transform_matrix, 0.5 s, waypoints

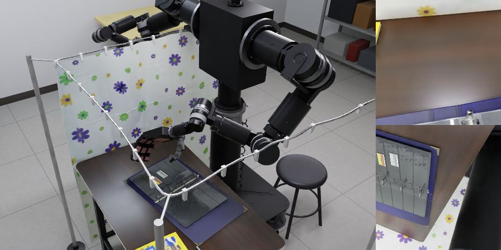R 171 -556 351, -1 -2 -100, -66 75 -1, 117, tips -37 85 167, 68 210 227, 66 238 202, 64 257 169. L 429 66 217, -41 -11 -91, -85 42 33, 117, tips -32 -93 162, 57 -218 211, 49 -244 186, 45 -261 153. Camera 1128 1295 1386, -46 -68 -56, -83 56 0
right matrix: -0.752 -0.659 -0.014 0.171 -0.659 0.752 -0.021 -0.556 0.024 -0.006 -1.000 0.351; gripper: 0.117; thumb: -0.037 0.085 0.167; index: 0.068 0.210 0.227; middle: 0.066 0.238 0.202; ring: 0.064 0.257 0.169
left matrix: -0.343 -0.846 -0.407 0.429 -0.902 0.419 -0.110 0.066 0.263 0.330 -0.907 0.217; gripper: 0.117; thumb: -0.032 -0.093 0.162; index: 0.057 -0.218 0.211; middle: 0.049 -0.244 0.186; ring: 0.045 -0.261 0.153

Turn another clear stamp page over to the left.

right ring: 0.063 0.257 0.169
left matrix: -0.277 -0.907 -0.318 0.408 -0.902 0.359 -0.239 -0.022 0.331 0.220 -0.917 0.114; index: 0.058 -0.218 0.211; middle: 0.048 -0.243 0.186; ring: 0.044 -0.261 0.153
